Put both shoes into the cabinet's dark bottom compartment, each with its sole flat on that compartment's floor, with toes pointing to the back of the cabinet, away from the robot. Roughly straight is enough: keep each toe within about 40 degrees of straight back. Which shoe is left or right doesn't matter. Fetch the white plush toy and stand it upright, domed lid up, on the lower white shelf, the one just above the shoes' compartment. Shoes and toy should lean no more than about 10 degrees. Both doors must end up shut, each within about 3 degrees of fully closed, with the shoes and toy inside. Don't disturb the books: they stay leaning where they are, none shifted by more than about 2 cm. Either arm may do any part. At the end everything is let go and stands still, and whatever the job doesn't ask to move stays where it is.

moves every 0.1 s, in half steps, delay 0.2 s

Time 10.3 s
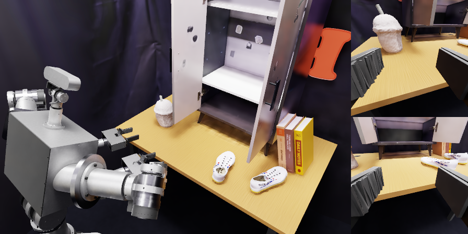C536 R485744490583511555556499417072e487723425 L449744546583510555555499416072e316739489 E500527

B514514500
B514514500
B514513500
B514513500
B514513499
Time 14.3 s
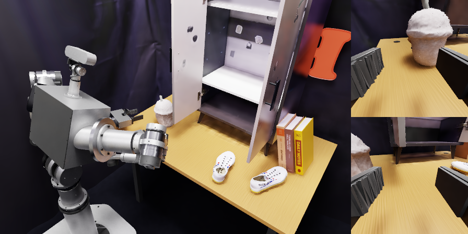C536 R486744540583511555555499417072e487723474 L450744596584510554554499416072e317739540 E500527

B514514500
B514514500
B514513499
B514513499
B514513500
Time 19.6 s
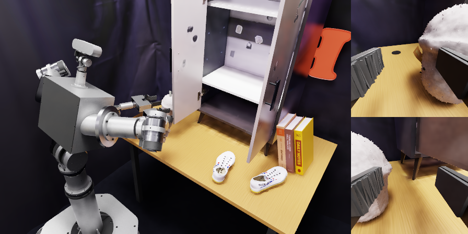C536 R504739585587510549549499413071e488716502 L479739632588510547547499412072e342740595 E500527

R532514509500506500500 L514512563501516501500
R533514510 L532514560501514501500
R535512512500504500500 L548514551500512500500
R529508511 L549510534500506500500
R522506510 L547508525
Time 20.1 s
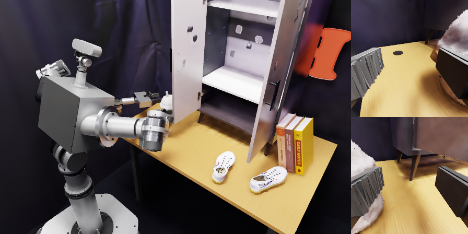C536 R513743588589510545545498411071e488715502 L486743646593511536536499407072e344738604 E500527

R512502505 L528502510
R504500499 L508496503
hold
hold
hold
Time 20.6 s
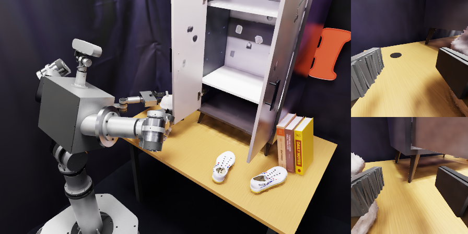C536 R515743589589510545545498411071e488714503 L491744648593511535536499407072e351737603 E500527

hold
R496500514 L505500493
R493500528 L509500483500502500500
R490498528 L511500482
R490498522 L509500486
R494500517 L509500489
R496498514 L508500490
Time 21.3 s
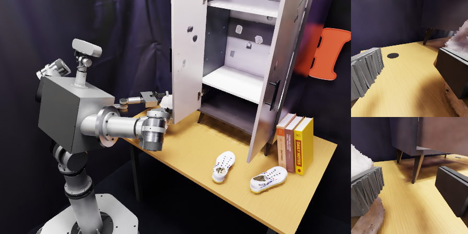C536 R515744594589510544545498410071e483712505 L492743646593511535536499407072e352737603 E500527

R497498511 L505500493
R495500510 L503500492
R497500506 L502500493
R497500503 L503500494
R497500503 L503500494
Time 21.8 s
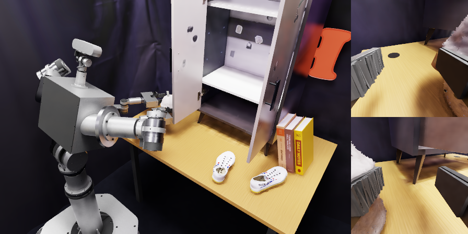C536 R515744595590510542542499409071e478709507 L493744646592511537537498407072e353737602 E500527

L503498494
R497500503 L502498496
R497500503 L502500496
R497500503 L502500493
R497500503 L502500493
R496492504500496500500 L505492493503504500500
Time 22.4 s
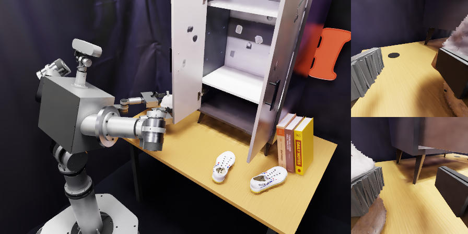C536 R515744595590510542542499409071e479709507 L493744646592511537537499407071e353737603 E500527

R496482504 L506482492
R498478504 L503476492
R498474504 L503472492
R497474503 L503472492
R497474503 L503474492
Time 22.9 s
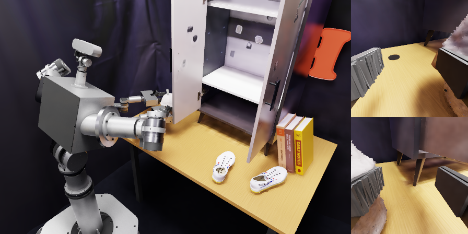C536 R515740595590510543543499410071e482709507 L493740646593511536536499407071e352736607 E500527

R497486503 L503486492
R498496504 L503496492
R497500503 L502498493
R497500503e495506494 L503498494
R496498504 L503500494
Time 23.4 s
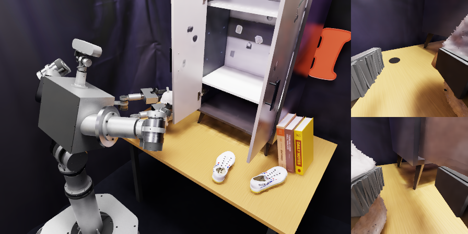C536 R515737595590510543543499410071e485709507 L493737646593511536536499407071e352734611 E500527

R497500503 L502500493
R497500503 L502498493
R497500503 L503498492
R481492493500496500500 L483492481500500500500
R464486484500494500500 L463486471500496500500
R455484468500486500500 L440484446500488500500
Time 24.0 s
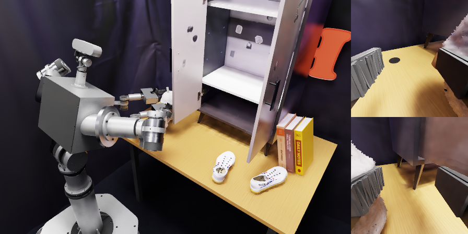C536 R514736594590510543544499410071e487711505 L492736645592511537537500407071e350735609 E500527

R451482455500478500500 L424480428500482500500
R454486450499474499500 L421486413499482499500
R453486445499472499500 L418488407499478499500e460532388
R446490441500480500500 L421494410500484500500e454522399
R436496439500488500500 L426496413497492500500
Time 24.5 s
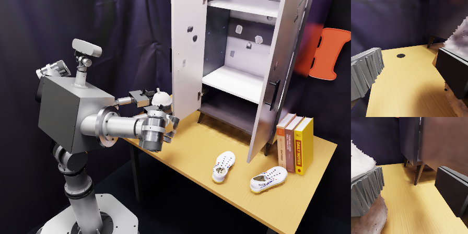C536 R502731582580509559560499420071e496718499 L471731628584510554554500416071e339740596 E500527

R438498435497488500500 L431498412499494501500
R441496429499488501500 L435498405499492501500
R455494430500484500500 L444496400500488500500
R464492427499478499500e529510482 L449494393500484500500e499496439
R471494432499480499500e526506484 L456492397499486501500e514496455
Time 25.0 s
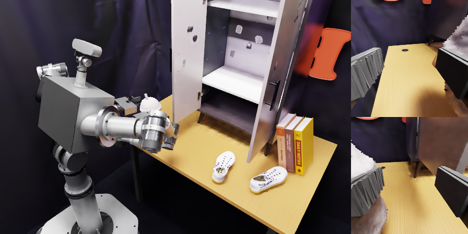C536 R488729563573509568568499427070e499723493 L452728605577510563563500423071e329742574 E500527

R475494436500482500500 L463490399500488500500
R480496451499486501500 L473494425499492499500
R482498468497490500500 L483496448500496500500e516498491
R487500485 L493498471e518502508
R493500498 L505496485
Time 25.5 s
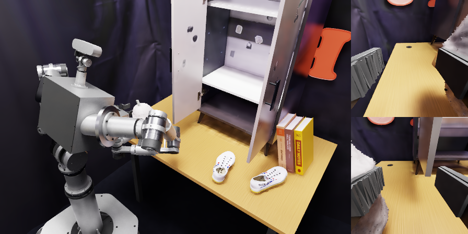C536 R482727548563509577577499437070e503725489 L441727585568511573573500432071e330740561 E500527

R496500501 L503500494
R496502501 L503500494
R496502504 L503498494
R497500503 L503498494
R496500501 L503500494
R494500503 L503500494
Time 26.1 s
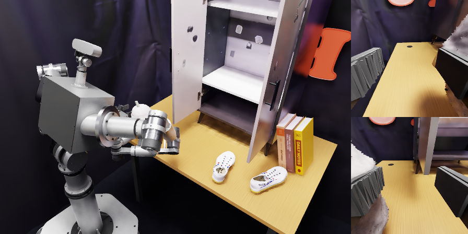C536 R482727547563509577577500437070e504725488 L441727584568510573573500432071e332740562 E500527

R496500501 L503500494 B500495500
R497500503 L503498494 B499490500
R496500504 L503498494 B499485500
R494500503 L503500494 B499482500
R496500501 L503500494 B499481500
R497500503 L503498494 B499481500
R496500501 L503498494 B499481500
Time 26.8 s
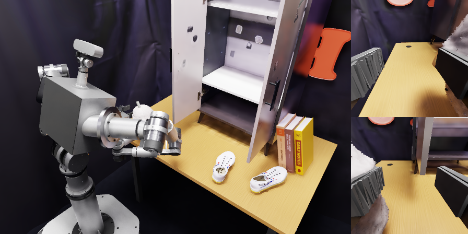C536 R485727545563509577577499437070e506725485 L444727581568510573573500432071e334740559 E500527

R494500503 L503500494 B499481500
R496502504 L503500494 B498480500
R497502503 L503500494 B498480500
R496500501 L503500494 B498480500
R496500501 L503498494 B498480500
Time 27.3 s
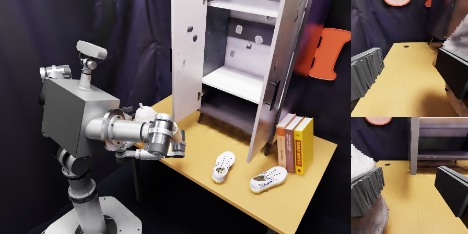C536 R490727540563509577577499437070e511725481 L449727576568510573573500432071e339740555 E500527

R494500503 L503498494 B499481500
R494500503 L503500494 B499481500
R497500503 L503500494 B499481500
R497500503 L503500494 B499481500
R496500501 L503498494 B498481500
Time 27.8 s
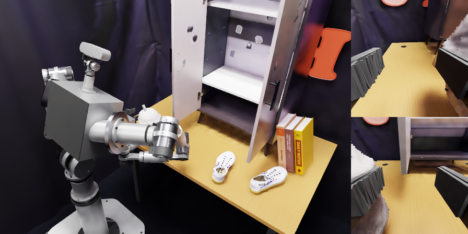C536 R495727535563509577577499437070e516725476 L453727572568510573573500432071e344740550 E500527

R494500503 L503498494 B498481500
R496500504 L503500494 B498481500
R496500501 L503500494 B499480500
R496500501 L503498494 B499480500
R496500504 L503498494 B499480501
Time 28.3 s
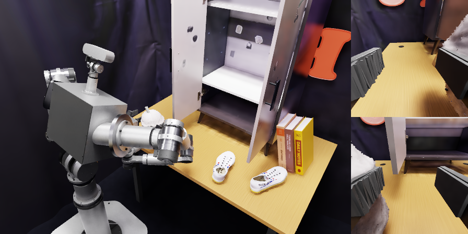C536 R499727531563509577577499437070e520725472 L457727568568510573573500432071e348740546 E500527

R494500503 L503500494 B498480500
R496502501 L503500494 B498481500
R497502503 L503500494 B498481500
R497500503 L503498494 B499481500
R494500503 L503498494 B499481500
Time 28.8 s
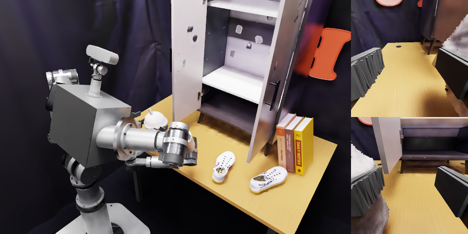C536 R504727526563509577577500437070e525725467 L463727563568510573573500432071e353740541 E500527

R494500503 L503500494 B499481500
R496500501 L503500494 B499481500
R496500501 L503498494 B498481500
R496500504 L503498494 B498480501
R496500504 L503500494 B498480500
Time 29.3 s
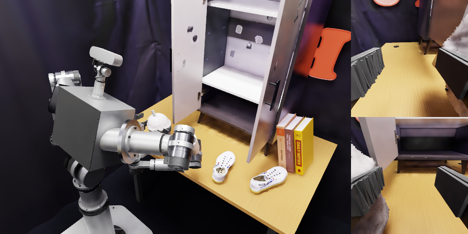C536 R508727522563509577577499437070e529725463 L467727559568510573573500432071e357740537 E500527

R496500501 L503500494 B499480500
R496502501 L503498494 B499480500
R497502503 L503498494 B499481500
R497500503 L503500494 B498481500
R494500503 L503500494 B498481501
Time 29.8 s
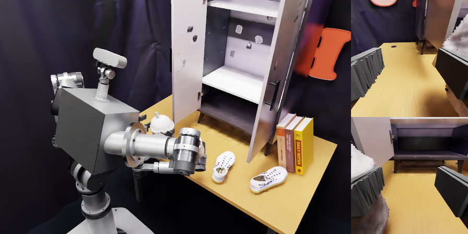C536 R513727518563509577577500437070e534725458 L472727554568510573573501432071e362740532 E500527

R494500503 L503498494 B498481501
R496500501 L503498494 B499481500
R496500501 L503500494 B499481500
R497500503 L503500494 B499481500
R496500504 L503498494 B499480500
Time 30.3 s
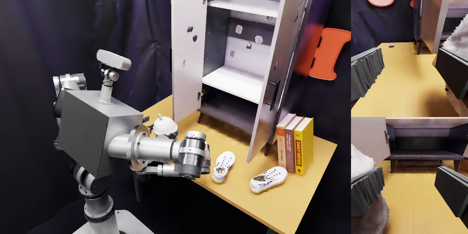C536 R517727513563509577577499437070e538725454 L476727550568510573573500432071e366740528 E500527

R494500503 L503498494 B498480500
R496500501 L503498494 B498480500
R497500503 L503500494 B498480500
R494500503 L503500494 B499481500
R496502501 L503498494 B499481500
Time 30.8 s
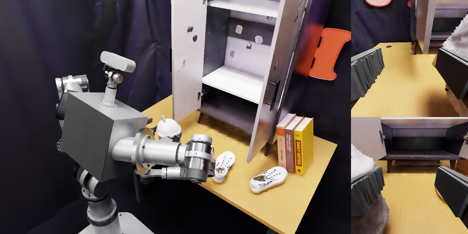C536 R523727508563509577577499437070e544725449 L481727545568510573573500432071e372740523 E500527

R497502503 L503498494 B499481500
R496500504 L503500494 B498481500
R496500501 L503498494 B498481501
R496500501 L503498494 B498481501
R494500503 L503500494 B499480500
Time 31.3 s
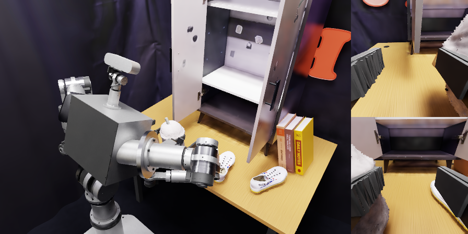C536 R527727504563509577577500437070e548725445 L486727540568510573573501432071e376740519 E500527

R494500503 L503500494 B499480500
R497500503 L503498494 B499480500
R497502503 L503498494 B499481500
R494500503 L503500494 B498481500
R496500501 L503500494 B498481500
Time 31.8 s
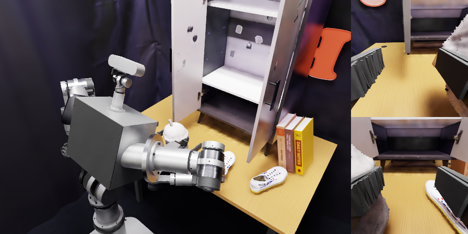C536 R532727499563509577577500437070e553725440 L490727536568510573573501432071e381740514 E500527

R496500501 L503498494 B498481500
R496500504 L503498494 B498480501
R496502504 L503500494 B499480500
R496500501 L503500494 B499480500
R496500501 L503498494 B499481500
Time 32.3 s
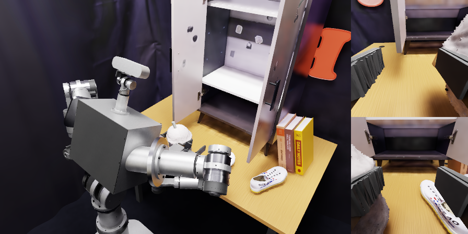C536 R536727495563509577577500437070e557725436 L494727532568510573573501432071e385740510 E500527

R496502501 L503498494 B499481500
R496500504 L503498494 B498481500
R496500504 L503500494 B498481500
R496500501 L503500494 B498480500
R496500501 L503498494 B499480501
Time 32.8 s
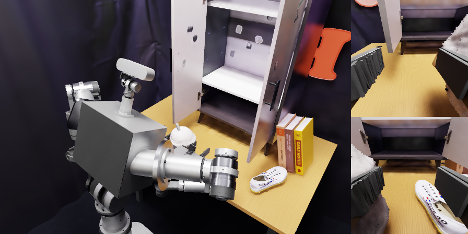C536 R540727491563509577577500437070e562725432 L499727527568510573573501432071e389740506 E500527

R496500504 L503498494 B499480500
R494500503 L503500494 B499481500
R496500501 L503500494 B498481500
R497502503 L503498494 B498481500
R496502501 L503498494 B498481500
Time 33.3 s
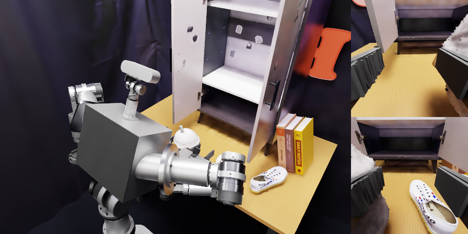C536 R545727486563509577577499437070e566725427 L504727523568510573573500432071e394740501 E500527

R496500501 L503500494 B499481501
R494500503 L503500494 B499481501
R494500503 L503498494 B499480500
R497500503 L503498494 B499480500
R497500503 L503498495 B498480500
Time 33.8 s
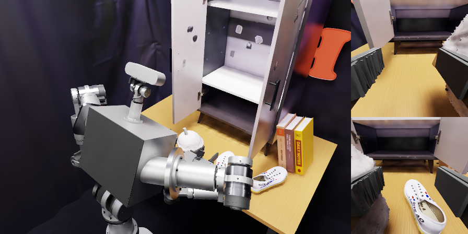C536 R550727481563509577577500437070e571725422 L509727518568510573573501432071e399740496 E500527

R494500503 L503498495 B498480500
R494500503 L503500495 B498481500
R497500503 L503500495 B498481500
R497502503 L503498495 B499486500
R494502503 L503498495 B499491500
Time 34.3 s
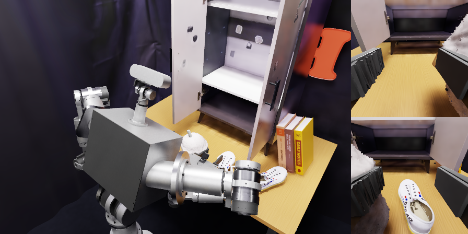C536 R554727477563509577577500437070e575725419 L513727514568510573573500432071e403740492 E500527

R496500501 L503500495
R496500501 L503500495
R494500503 L503498495
R496500504 L503498495
R506482516 L512480508
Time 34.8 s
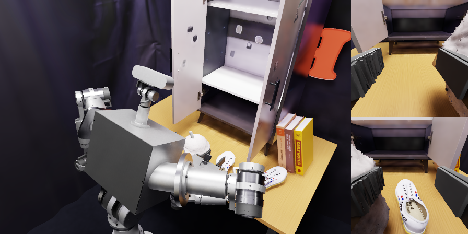C536 R556727476563509577577500437070e578724418 L514727512568510573573501432071e407741491 E500527

R514462528499500499500 L521460524
R526436544 L530436540e558506534
R534420556 L540418550499500499500e581504543
R541406563501502499500 L548400556
R541400563 L546398561
R540394566 L546394561e610480538
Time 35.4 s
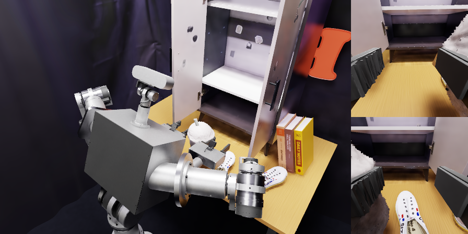C536 R564709488564510576576499436070e583715426 L522710525568511573573501432071e421740497 E500527

R541396563 L545394556e619470552
R541396560503502500500 L548388556
R541394560 L546390558500500497500
R541394563 L548390559e615434556
R542394565 L549392558e609422574
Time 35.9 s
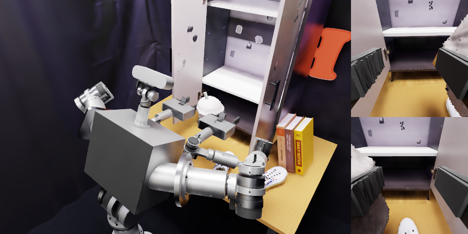C536 R576679506565510575576499435070e589698436 L535680544567512573574500432071e450730507 E500527

R547402568500502500500e498466518 L553396562502500496500
R551406572e491474516 L557404567
R561430583 L565424579e555422579
R566444589 L572438586501498499500e538424590
R573466593500502500500 L577458592
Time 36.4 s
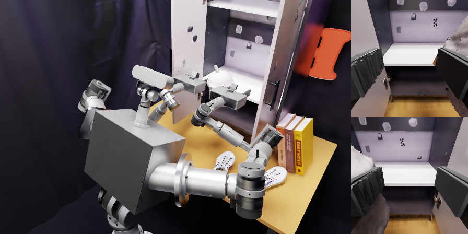C536 R590658524566510575575499434070e591687441 L549659561567511574574499433071e469714521 E500527

R574480595e490492509 L579478591
R579490593e482498510 L582492591
R579502593 L584496591e512444546
R576502590499502499500 L582502588499498501500e512442540
R575502589 L580500586
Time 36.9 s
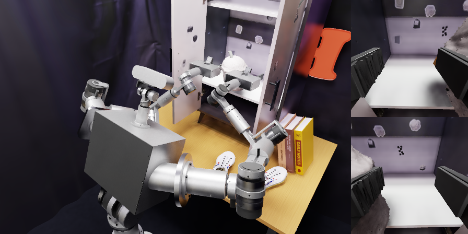C536 R612653550567510574574500433070e590680443 L570654587566511574575499434071e475700536 E500527

R556510568 L562508566
R542520553e458490519 L548518551
R524524532500502500500e458508513 L530524527500498500500
R511532515 L514524512
R501528510 L508524503
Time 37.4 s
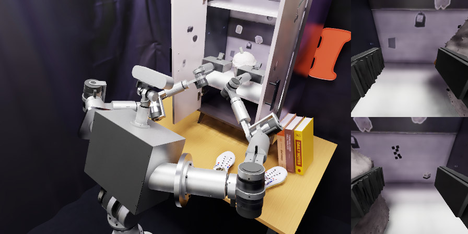C536 R626657566568510573573499432070e584675447 L585658604565511576576499435071e477690541 E500527

R498528507 L507526499
R497516503e483516502 L504516496
R496504501e483512505 L502504496
R497504503 L502500496
R496500504 L504500496
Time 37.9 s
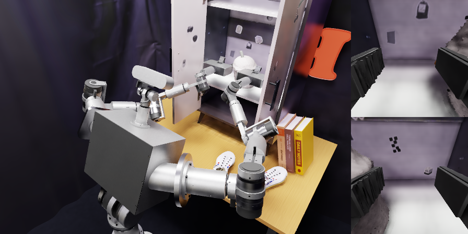C536 R627661567568510572573499431070e581678447 L586662605564511576576499435071e477691541 E500527

R494500503 L504498496
R496500501 L502498496
R497500503 L502500496
R496500504 L503500495
R496500501 L503498495
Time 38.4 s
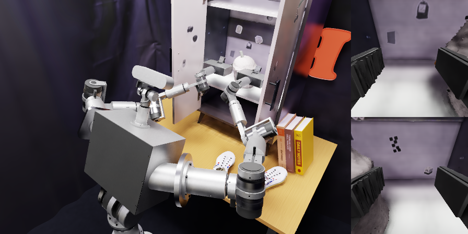C536 R627661567568510573573499432070e581678447 L586662605564511576576499435071e477691541 E500527

R496502501 L504498496
R496500504 L504500496
R496500504 L502500496
R496500501 L502498496
R496500501 L503498495
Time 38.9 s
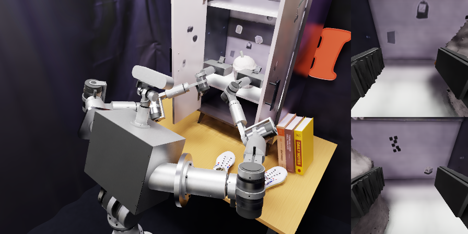C536 R627661567568510572573500432070e581678447 L586662605564511576576499435071e477691541 E500527

R496502504 L503500495
R496500504 L504500496
R496500501 L503498497
R496502501 L502498496
R496502504 L503500495
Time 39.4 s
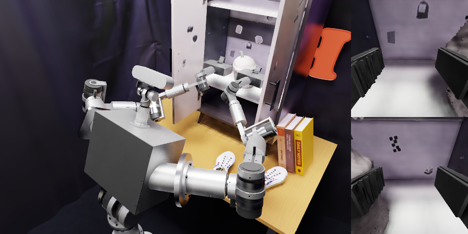C536 R627661567568510572573500432070e580678447 L586662605564511576576499435071e477691541 E500527

R496500504 L503500495
R496498501 L503498495
R496500501 L503498495
R494500503 L503500495
R496500504 L503500497
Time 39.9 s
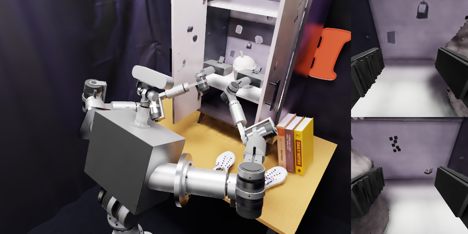C536 R627661567568510573573500432070e580678447 L586662605564511576576499435071e477691541 E500527

R507500493499506499500 L491500505500494500500
R518500481499510499500 L481498515500488500500
R517500480500510500500 L481498515500490500500
R518500481500510500500 L479500516500490500500
R496500474 L472502490
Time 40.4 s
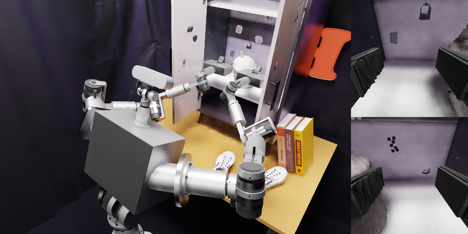C536 R628661565571510570570499429071e580679447 L584661606561510578579499439072e477692540 E500527

R475500466e495542491 L465500464
R465510449500504500500e494558487 L452512444
R455518432500506503500 L437528430501500499500
R452534422499506501500 L430542423503500497500
R452542414500508500500 L428556420
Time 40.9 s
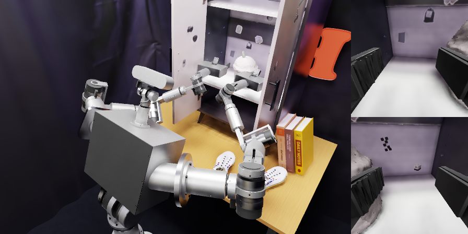C536 R621663550575510565565499424071e580691443 L570663593559508581581498441072e471703538 E500527

R455556417499506501500 L429568421504500499500
R452562420499504501500 L432570421504502496500e436574482
R449568428499500501500 L436576423503502497500e431566484
R444572438499494501500e511556455 L438574422506502497500
R438578446499488501500e517554450 L433578423506504497500
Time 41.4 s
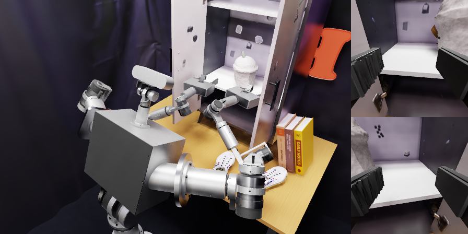C536 R609676530578511562562498422071e580706435 L553678574559503581581499441072e458721532 E500527

R434576454499484501500 L436580423504506499500
R438580449499486501500 L432576424504506499500
R441578446499488501500 L429574427506506497500
R445576439497490500500 L426576432507508496500
R448574434497492500500e511536444 L426576435507508496500
